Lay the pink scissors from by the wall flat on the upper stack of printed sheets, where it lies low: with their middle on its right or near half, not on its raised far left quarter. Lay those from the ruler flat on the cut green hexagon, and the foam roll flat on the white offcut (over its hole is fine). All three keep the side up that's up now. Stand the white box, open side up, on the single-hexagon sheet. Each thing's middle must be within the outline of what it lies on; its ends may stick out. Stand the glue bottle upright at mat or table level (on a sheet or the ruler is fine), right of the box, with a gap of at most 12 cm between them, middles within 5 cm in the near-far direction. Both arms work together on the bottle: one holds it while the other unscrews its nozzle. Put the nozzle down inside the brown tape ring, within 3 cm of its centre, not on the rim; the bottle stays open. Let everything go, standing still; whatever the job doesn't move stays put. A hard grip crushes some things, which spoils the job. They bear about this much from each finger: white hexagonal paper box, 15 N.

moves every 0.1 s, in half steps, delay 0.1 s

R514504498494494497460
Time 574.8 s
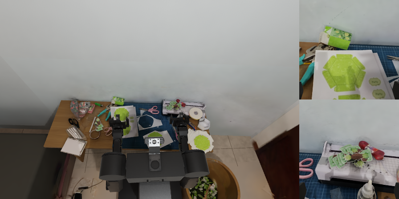C555 R565790415496532595600499505099e585805300 L451794410494536593600501506099e446805293

R526504501491488494460
R560506502488486488460
R579508502484482487462
R586510505480478484478
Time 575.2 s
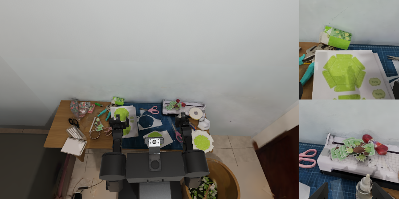C555 R571793414484542589598500518034e595801300 L451794410494536593600501506099e446805293

R590512508479478482492
R565504511488490486500
R563508509488490488500
R560516502481478491500
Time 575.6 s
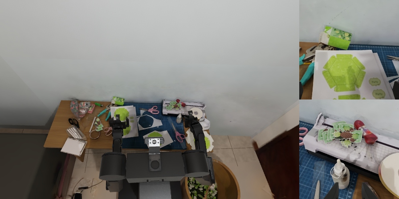C555 R582795413476553581595495531026e612794302 L451794410494536593600501506099e446805293

R568510508486488487500
R579508514486492485500
R558516506483480491500
R558516506486486489500
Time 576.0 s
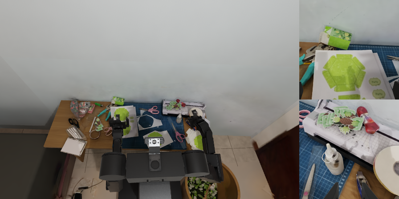C555 R591798413468563571590495544026e622786305 L451794410494536593600501506099e446805293

R570520508484488487500
R557528502480478488500
R554524505484488489500
R568520508484490489500
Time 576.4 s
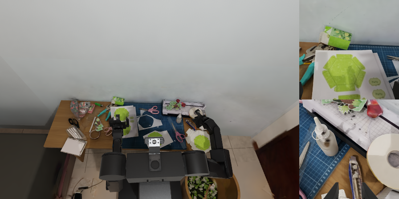C555 R601802413465573559583495556026e632776309 L451794410494536593600501506099e446805293

R557528500479478490500
R556524504484486489500
R562520507486492489500
R542530501485486491500
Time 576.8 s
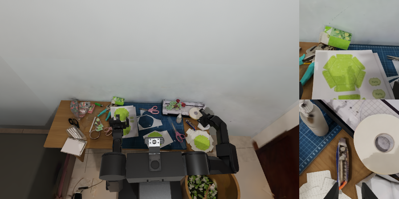C555 R611807412462581545574497567026e638767316 L451794410494536593600501506099e446805293

R544528506485490493500
R538524505489494494500
R526524504493496495500
R518526503495496495500
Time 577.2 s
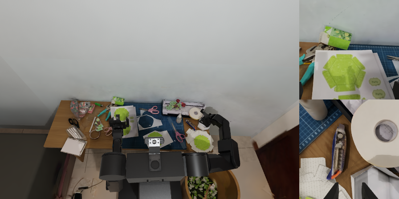C555 R616812413462585537570500572026e639764321 L451794410494536593600501506099e446805293

R512522502496496497500
R505512505
R501510504
R499512506
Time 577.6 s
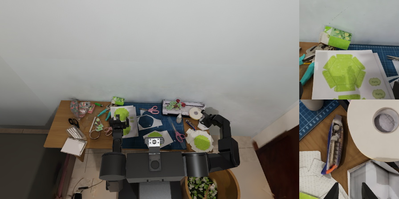C555 R619815413463586535569500572026e639764322 L451794410494536593600501506099e446805293

R495514505
R491516505
R487514506
R489510504
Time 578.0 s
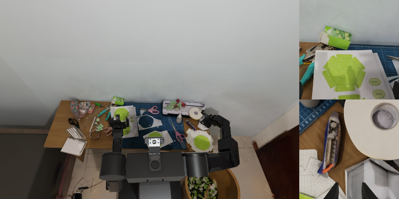C555 R619817413464586535569500572026e639764322 L451794410494536593600501506099e446805293

R491506505
R491502505
R491502505
R491502505
R491502505
R493502503
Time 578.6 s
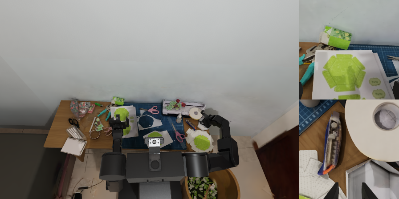C555 R619818413463586535569500572026e639765323 L451794410494536593600501506099e446805293

R496502501
hold
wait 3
R497512495498502500500
R494524489500504500500
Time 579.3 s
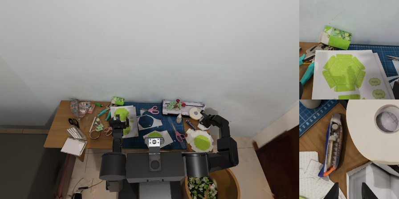C555 R618818413464586535569500572026e638765323 L451794410494536593600501506099e446805293

R492536488
R495542485
R497534493
R503534492
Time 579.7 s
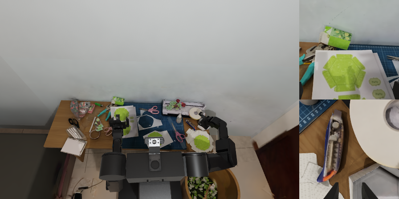C555 R617825413464586536569499572026e637768323 L451794410494536593600501506099e446805293

R505532495
R503530494
R501524494
R502514498
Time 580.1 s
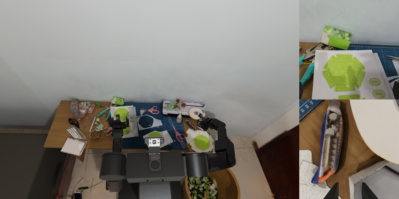C555 R617830412464586536570500571026e636769323 L451794410494536593600501506099e446805293

R502504500
hold
hold
hold
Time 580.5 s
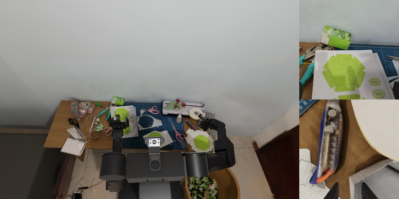C555 R618831412464586535570500571026e635769324 L451794410494536593600501506099e446805293

R500498500500500500479
R500498500500500500479
R500498502500500500491
hold
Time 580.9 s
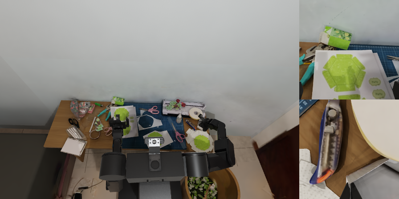C555 R618831412464586535570500571001e635769324 L451794410494536593600501506099e446805293

hold
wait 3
R505498497
R509496495
R518490489
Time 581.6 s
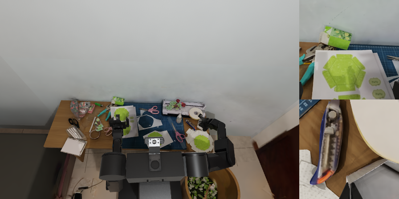C555 R617831412463586535570500572002e636769324 L451794410494536593600501506099e446805293

R525482484
R527470482
R530460479
R523452484
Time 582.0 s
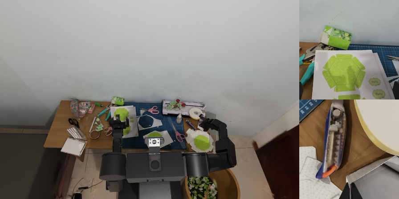C555 R619827409462586534570503571002e637767322 L451794410494536593600501506099e446805293

R519452485
R518470489
R517484493
R513492494
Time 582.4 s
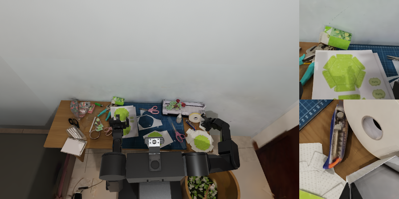C555 R619822408462586535570502572002e639765319 L451794410494536593600501506099e446805293

R513494494
R513494494
R513494496
R511494498
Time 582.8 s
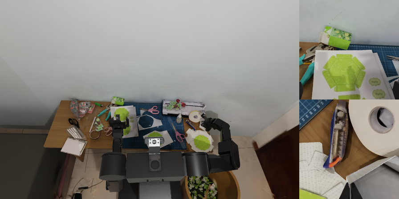C555 R620822408462586535570502572002e639765319 L451794410494536593600501506099e446805293

R506496499
R504498499
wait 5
R482494489
R465488480
